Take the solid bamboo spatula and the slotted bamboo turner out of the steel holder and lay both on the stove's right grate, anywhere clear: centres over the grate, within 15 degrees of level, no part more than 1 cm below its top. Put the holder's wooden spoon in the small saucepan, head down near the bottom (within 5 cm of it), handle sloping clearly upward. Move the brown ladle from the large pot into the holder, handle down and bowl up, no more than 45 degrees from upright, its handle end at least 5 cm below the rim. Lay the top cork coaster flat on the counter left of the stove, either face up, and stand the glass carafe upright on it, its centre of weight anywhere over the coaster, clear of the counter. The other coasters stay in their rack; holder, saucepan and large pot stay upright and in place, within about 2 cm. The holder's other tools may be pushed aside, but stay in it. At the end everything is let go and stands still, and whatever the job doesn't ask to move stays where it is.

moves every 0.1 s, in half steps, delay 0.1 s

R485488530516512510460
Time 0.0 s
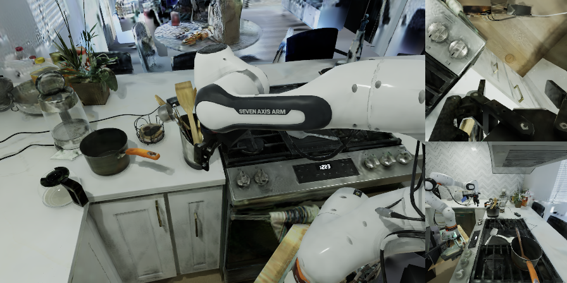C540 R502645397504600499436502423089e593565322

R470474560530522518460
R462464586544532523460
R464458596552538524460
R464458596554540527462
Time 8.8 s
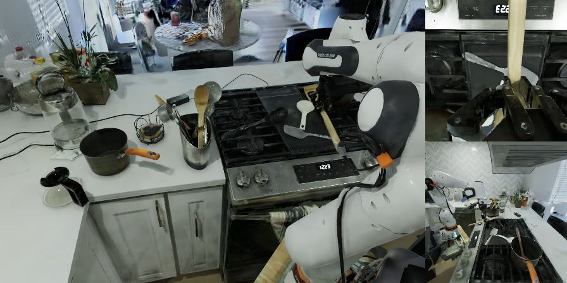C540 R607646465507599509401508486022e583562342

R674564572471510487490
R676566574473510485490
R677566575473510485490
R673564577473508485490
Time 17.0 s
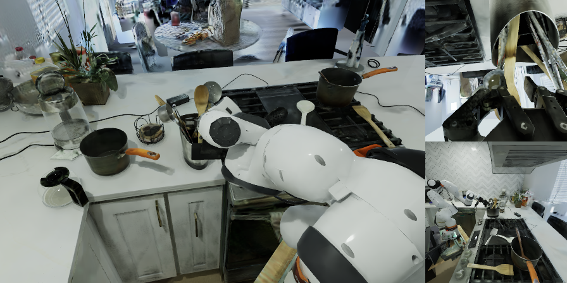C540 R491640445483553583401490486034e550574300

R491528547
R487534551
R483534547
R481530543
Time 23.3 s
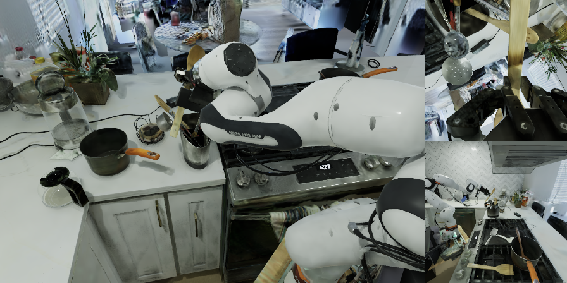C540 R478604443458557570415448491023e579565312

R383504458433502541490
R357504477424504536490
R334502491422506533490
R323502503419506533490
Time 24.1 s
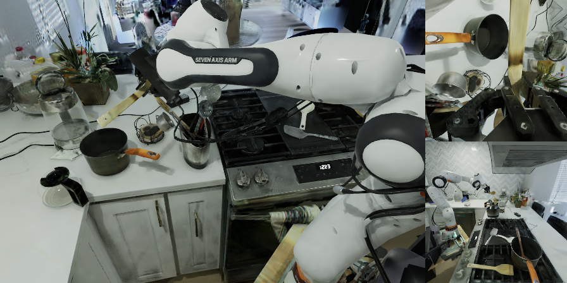C540 R440605432436574522436434539023e570561338

R329546517428534523490
R334566524433544519490
R338582525434552514490
R339590529438558513490
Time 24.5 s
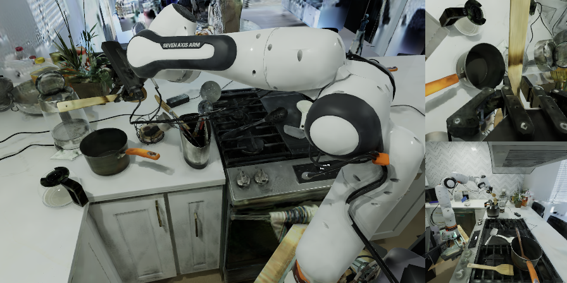C540 R419613433433574509451447569023e555564352

R341594533441564513490
R347596539445564511490
R352596539448562508490
R375598538455554507490
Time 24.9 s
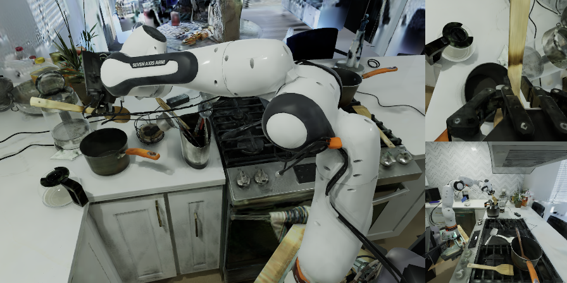C540 R399627435433574508476468592023e540571362

R396600539463546507490
R427612536475536506490
R453624532482528505490
R474626525487520505490
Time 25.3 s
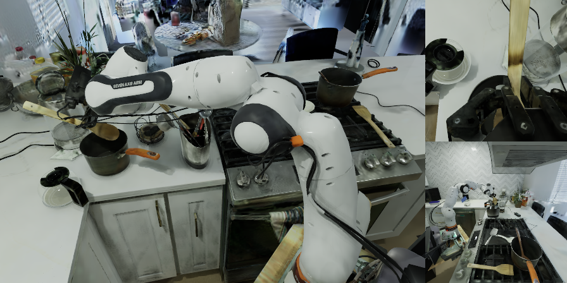C540 R388643438434575508491481598023e528580368

R485622519492514506490
R493602513493512507490
R500586506494508506490
R506570503496506504490
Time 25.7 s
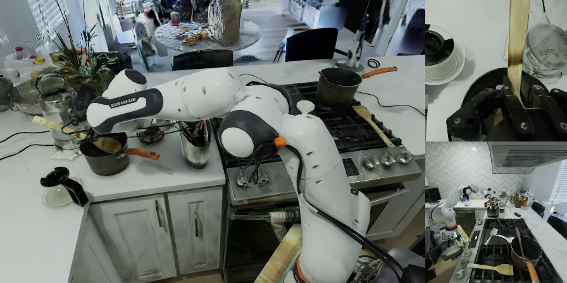C540 R386660440434575510495483598023e524585371

R510560504496506504490
R510552504494504506490
R510550504494504506490
R507538504496506504490
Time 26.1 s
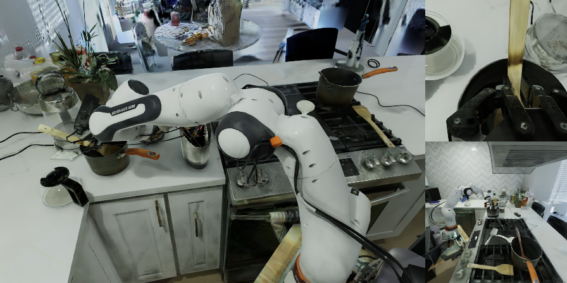C540 R387667440434575509495483598023e522587372

R507526504496506504490
R504522498496506504490
R504522498496506504490
R504522498496504504490
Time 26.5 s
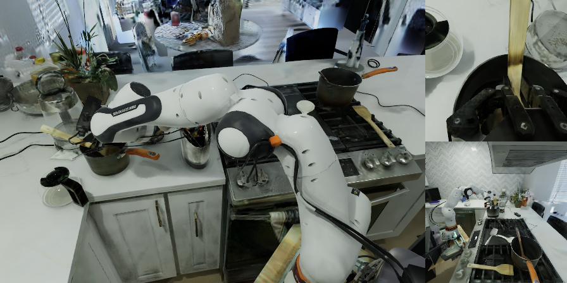C540 R387667441434574510496483598023e523588373

R504522498496504504490
R504520498
R504518498
R501512499
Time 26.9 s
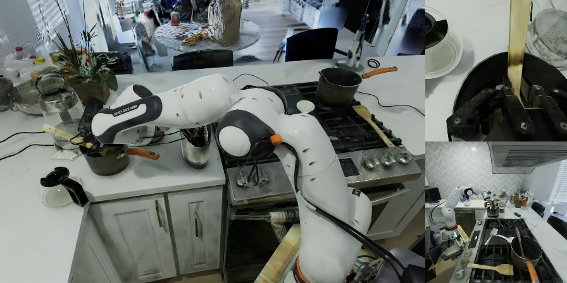C540 R388669441433573510498484599023e523588373

R499506499
hold
hold
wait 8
R500502500499500499514
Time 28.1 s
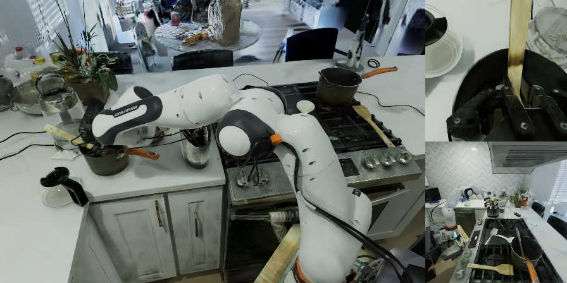C540 R388670441433573510498485599023e523588374

R501500499499500499513
R508484497499500499513
R517462500500500500507
R531424502
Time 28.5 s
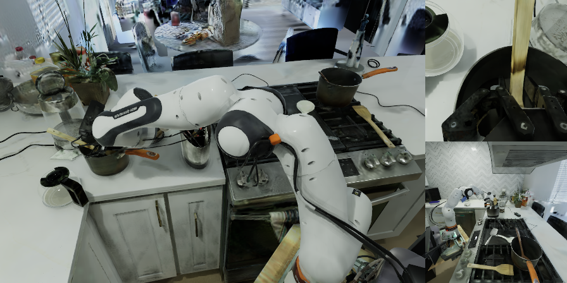C540 R388671440433574509497485599036e523588374

R544394503
R555362511499496504500
R568344521496494504500
R583336529494490506500
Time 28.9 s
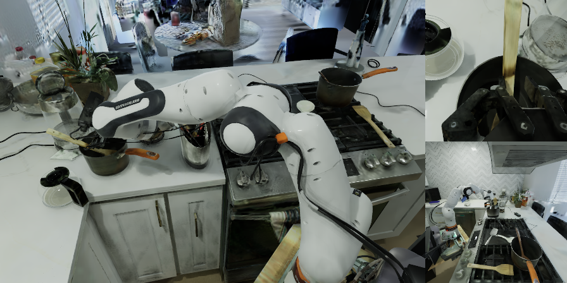C540 R390658442431572508496486599036e527583372

R588336532493488504500
R604346533492484503500
R614358531490482502500
R632374532489480497500
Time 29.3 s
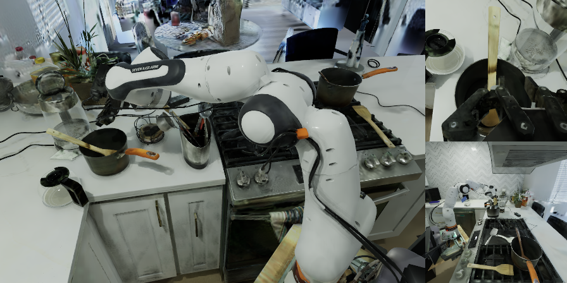C540 R403638448429571499489490599036e537576371

R648386533487478496500
R658396534487476493500
R664400537487476493500
R661414537489478495500
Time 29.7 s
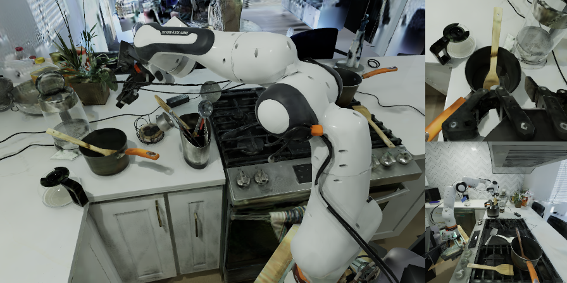C540 R424624453432572485476498597036e546572372

R658426537490482493500
R655452535491486495500
R652470532494488494500
R645490528496492496500
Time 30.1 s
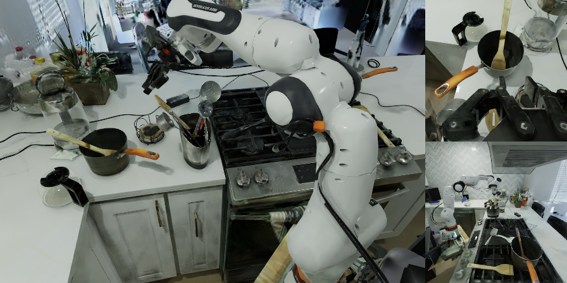C540 R446618459436573474466504594036e552571374

R641504524497494494500
R624520518
R609534510498498496500
R588556501
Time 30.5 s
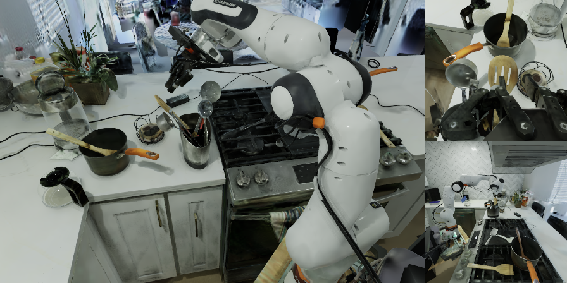C540 R463622465438573471463505593036e556571375

R573570493
R561576489
R552578492
R541548495501506499500
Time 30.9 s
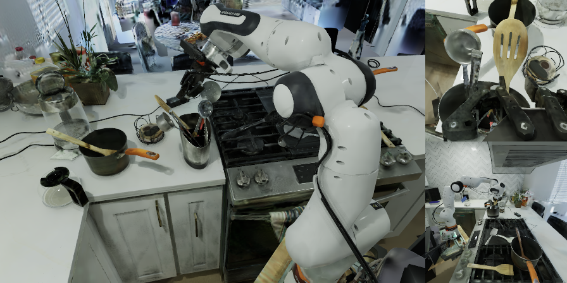C540 R470636465440573468460507592036e557571376

R532518495503506500500
R525494499503506500500
R524482501504508498500
R523480502504508498500
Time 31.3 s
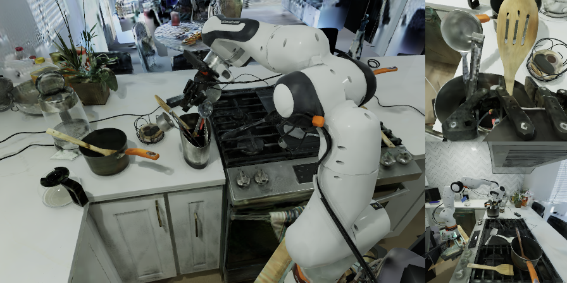C540 R471641464439573468460507591036e558571375

R524480501504508498500
R521482498503506497500
R515488495
R507496496
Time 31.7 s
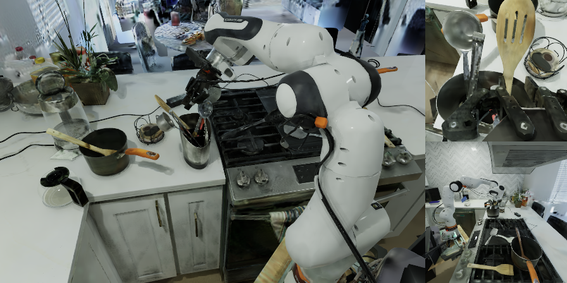C540 R474638464439573471462505592036e558570374

R501504499
R499508501
R497506503
R497504503
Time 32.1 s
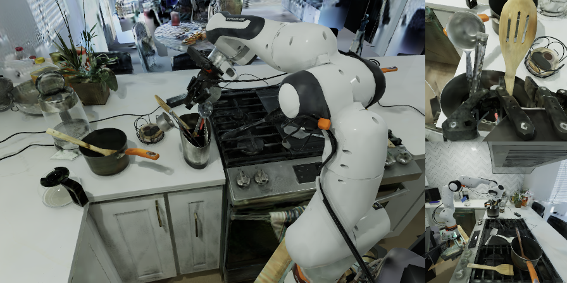C540 R475638464439573471463506593036e559569372

R497502503
R497502503
R499502504
R499502504
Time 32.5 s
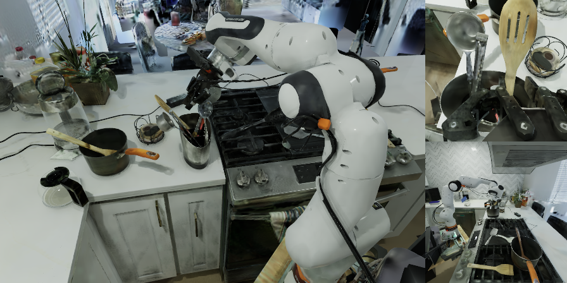C540 R474638464439573471463506593036e559569372

R500502506
R500502506
R500502506
R499500504
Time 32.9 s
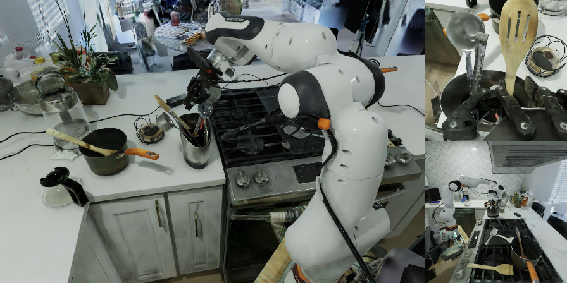C540 R475638464439574471463506593036e559569372

R499500504
hold
hold
hold
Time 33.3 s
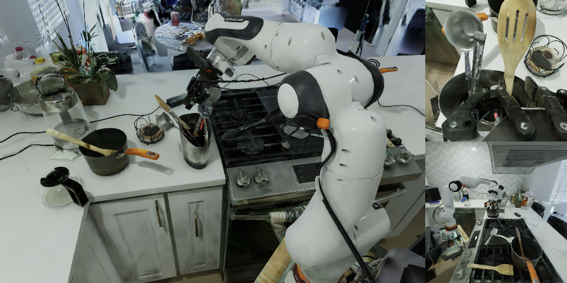C540 R474639464439574471463506593036e559569373

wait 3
R487514493
R474530486
R466542484
R461548483
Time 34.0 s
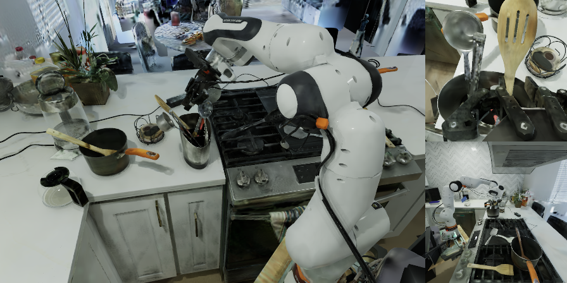C540 R472641464440574470462507592036e558570374

R466544484
R470540482
R476532485
R478528485
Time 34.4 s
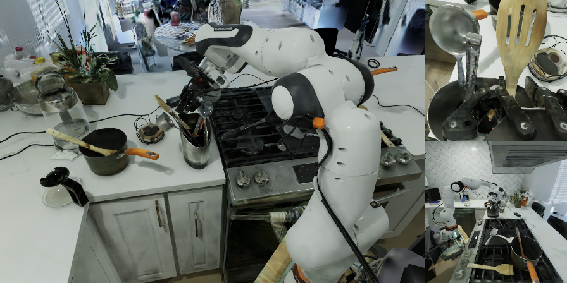C540 R467647462441575470462507592036e556571375

R484518488
R490510490
R496502493500504506500
R497500494500504506500
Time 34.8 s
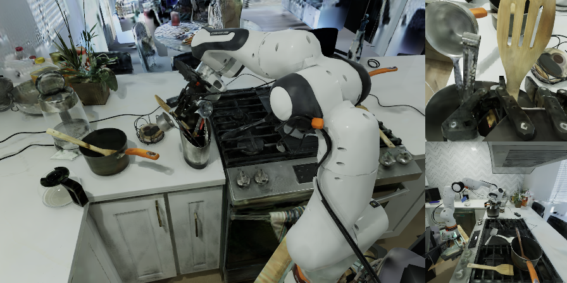C540 R465650461441575470462507592036e555571375

R498498493500504506500
R500496492
R501494493
R503492494
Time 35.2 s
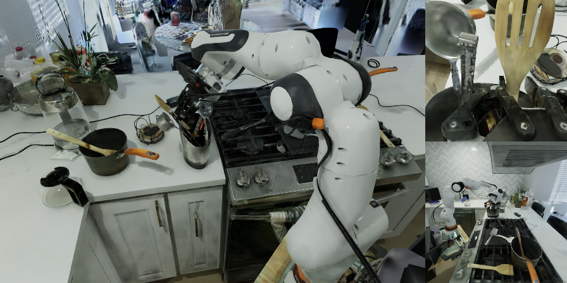C540 R464650461440574471464507593036e555571374

R504494496
R504496498
hold
hold
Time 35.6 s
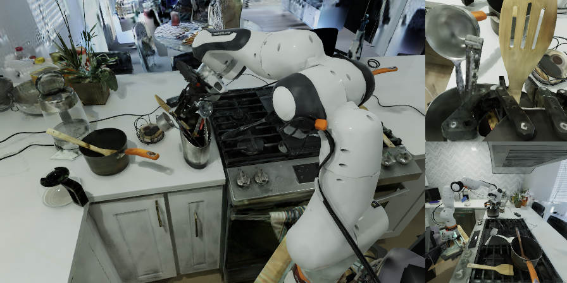C540 R465649460439574471464506593036e556570373

R499504501
R497502503
R497502503
R497502503
R497502503
R499502504
hold
R499500504500500500464
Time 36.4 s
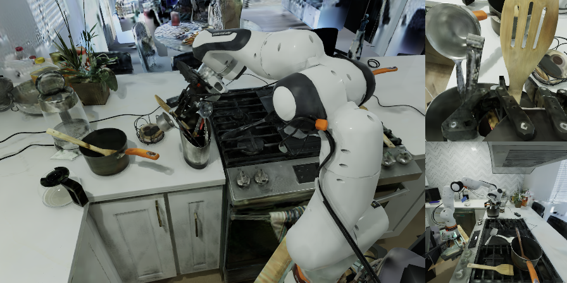C540 R465649460439574471464506593036e556570373

R499500504500500500464
R497500503500500500466
R497500503500498500474
R493484502500498500474
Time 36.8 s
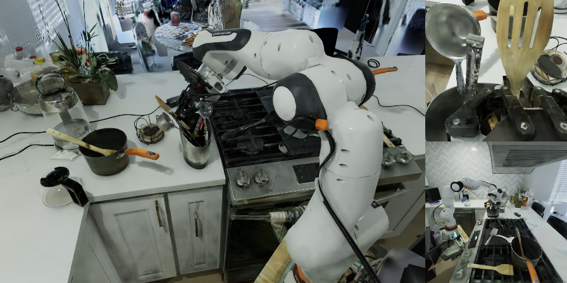C540 R465649460439574472464506593026e556570373

R489466503500498500474
R482442502
R476422499
R470400494
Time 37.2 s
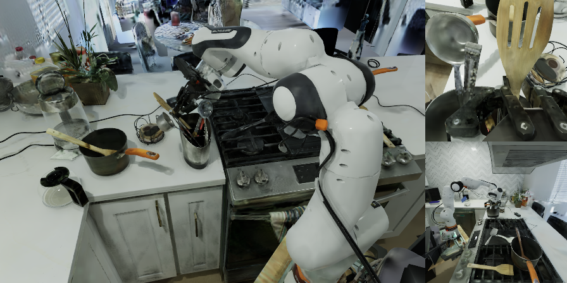C540 R463644461438573472463503593026e556570373

R470386491494502494490
R474378484494502494490
R482376478496502493490
R491376472497500492490
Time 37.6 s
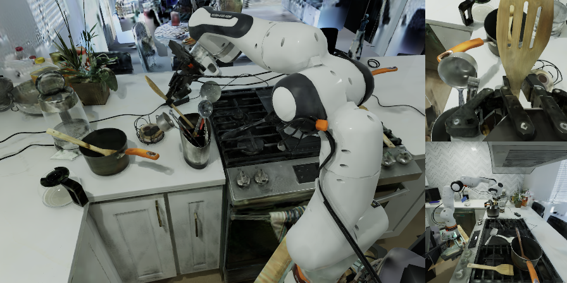C540 R457626460436571472463503593026e556570372

R498374468497500489490
R504414473497502489490
R507452481498502487490
R511488488497502489490
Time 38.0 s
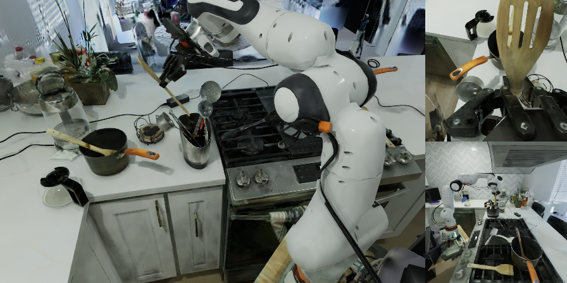C540 R455610457436571472463503593026e556569371

R511504491497502489490
R513508493497502489490
R513506493497502489490
R510504493497502492490
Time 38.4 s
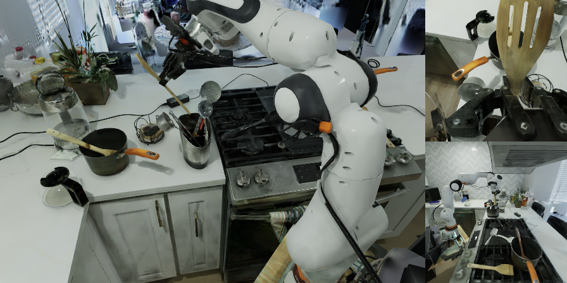C540 R456611457437572471463505593026e556569371

R506498494498500493490
R503496497
R501496501
hold
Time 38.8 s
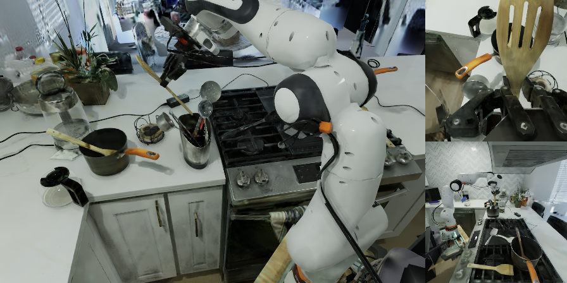C540 R457611456440574471463507593026e556569371

hold
hold
hold
hold
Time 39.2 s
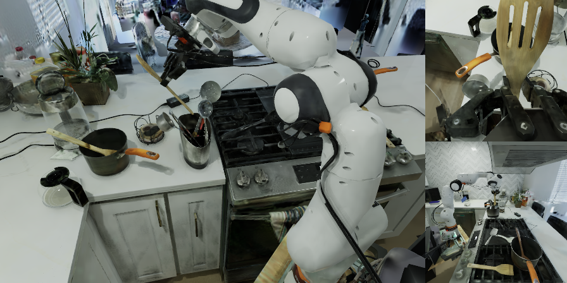C540 R457611456440574471464507593026e556569371

hold
hold
hold
hold
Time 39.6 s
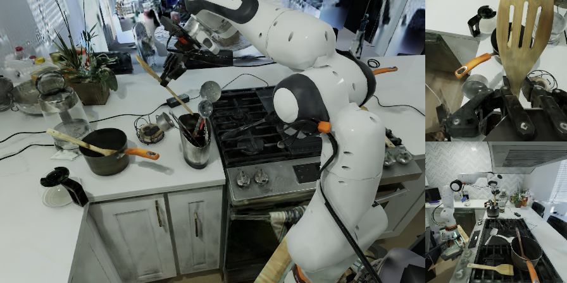C540 R457611456440574471463507593026e556569370

hold
R520492461504494498490
R541486425508488497490
R564482401513482495490
R585482385514478494490
R612496403514474497490
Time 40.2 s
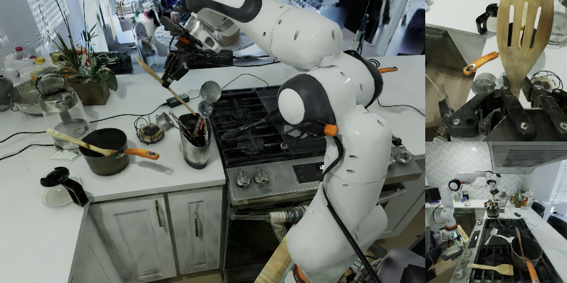C540 R461608448444577469457505590026e559566365

R631512423513470501490
R653534464509464505490
R668552492506460508490
R673560513503458511490
